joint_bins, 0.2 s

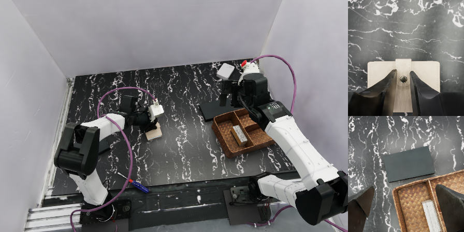R joints 13 63 59 -27 9 12, 335 -244 245, 86 4 -51, -1 -100 -8, 90. L joints -21 103 58 -9 37 46, 354 86 45, 22 -74 -64, -97 -23 -8, 19. Camera -143 26 891, 54 -4 -84, -10 -99 -2

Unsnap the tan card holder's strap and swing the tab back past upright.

128 128 128 128 128 128 254 120 123 121 127 129 132 19
